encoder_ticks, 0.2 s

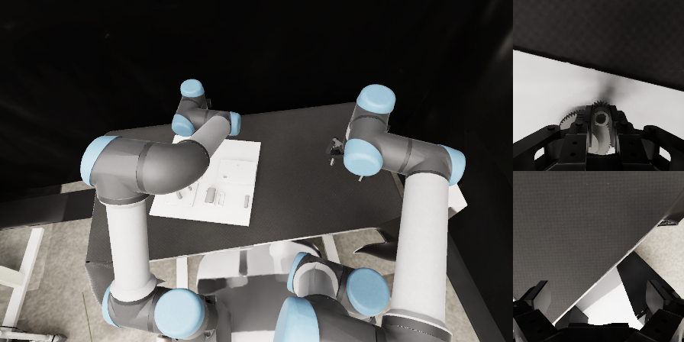R joints -205 -117 116 -89 -91 18, 323 -254 306, -2 0 -100, -68 -73 1, 85. L joints -195 -54 88 -124 -90 -16, 686 199 47, 0 0 -100, 1 -100 0, 14. Camera -118 43 1085, 51 -3 -86, -10 -99 -2
-281,713,3373,1040,1017,2253,85,-175,1435,3047,638,1023,1863,14

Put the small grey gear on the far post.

-281,713,3373,1040,1017,2253,85,-175,1438,3049,634,1023,1799,0
